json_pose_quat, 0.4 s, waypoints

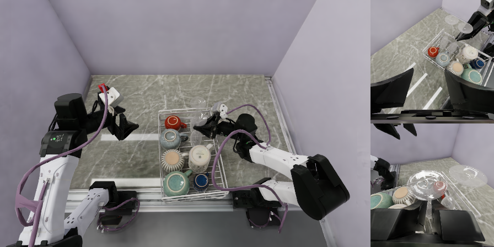R 254 -50 210, 32 95 -1, 95 -32 -1, 9. L 236 200 306, 62 -69 -38, -74 -67 0, 87. Camera -119 10 854, 51 -2 -86, -1 -100 1
{"right": {"position": [0.254, -0.050, 0.210], "rotation": [0.411, -0.579, -0.411, -0.571], "gripper": 0.009}, "left": {"position": [0.236, 0.200, 0.306], "rotation": [0.227, 0.758, -0.336, 0.511], "gripper": 0.087}}

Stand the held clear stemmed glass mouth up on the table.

{"right": {"position": [0.250, -0.051, 0.302], "rotation": [0.418, -0.584, -0.405, -0.566], "gripper": 0.000}, "left": {"position": [0.274, 0.183, 0.320], "rotation": [0.198, 0.640, -0.427, 0.607]}}
